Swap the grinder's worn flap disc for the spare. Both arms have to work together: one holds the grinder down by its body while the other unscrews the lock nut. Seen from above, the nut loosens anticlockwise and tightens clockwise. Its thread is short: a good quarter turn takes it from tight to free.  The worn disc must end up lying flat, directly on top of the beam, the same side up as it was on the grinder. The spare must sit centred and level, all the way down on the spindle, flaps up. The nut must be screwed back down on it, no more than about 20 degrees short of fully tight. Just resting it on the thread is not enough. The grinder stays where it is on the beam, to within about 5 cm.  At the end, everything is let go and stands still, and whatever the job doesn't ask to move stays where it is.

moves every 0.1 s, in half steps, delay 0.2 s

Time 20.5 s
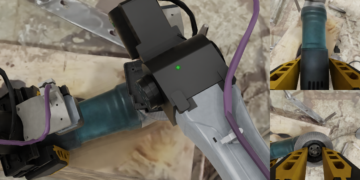C573 R507713320494596529597499522030 L470734305555580524535504406061

R497500496499436504490
R497502496499436504490
R497500496498436502490
R497500496498438502490
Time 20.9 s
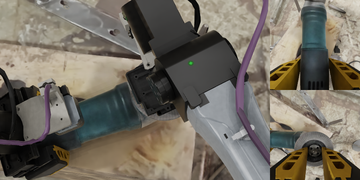C573 R506713320486596525587500549030 L470734305555580524535504406061

R497498496498438502490
R499498496498438502490
R497496496496438501490
R497496496496438501490
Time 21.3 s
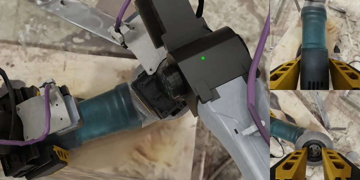C573 R506713319478596520570501572030 L470734305555580524535504406061

R499496496496438501490
R499496496496438503490
R499496496496440503490
R499496496496440503490
